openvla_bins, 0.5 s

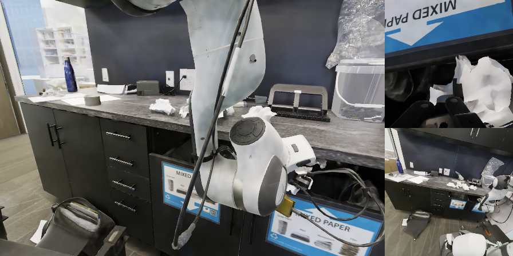R 301 165 582, 58 47 66, -64 -25 73, 43. Camera 223, 1 -95 -32

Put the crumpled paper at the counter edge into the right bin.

149 125 165 136 123 110 14
